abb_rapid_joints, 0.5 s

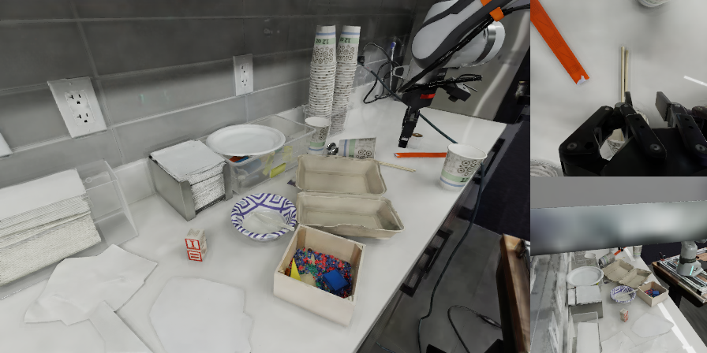R joints 2 6 -40 -130 7 136 -48, 418 -318 100, 0 2 -100, -9 100 2, 38. Camera 388 501 432, 45 -71 -54, -84 -54 0
MoveAbsJ [2.1,6.1,-40.2,-130.4,6.5,135.9,-48.1], vmax, fine, tool0;
g_MoveTo 37.7;

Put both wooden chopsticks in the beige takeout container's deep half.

MoveAbsJ [0.8,13.5,-39.4,-128.0,13.0,139.3,-53.8], vmax, fine, tool0;
g_MoveTo 38.0;
